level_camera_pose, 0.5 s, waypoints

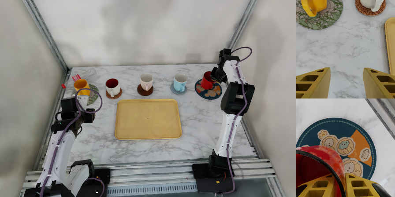R 440 799 700, 16 94 30, 83 4 -56, 8. L -302 739 429, -1 73 68, 100 0 2, 36. Camera 897, 1 82 57, 100 -1 0
R610700425516594530583504444008 L425685357499573568600500502036

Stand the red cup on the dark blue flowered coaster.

R614702423521594526579500439000
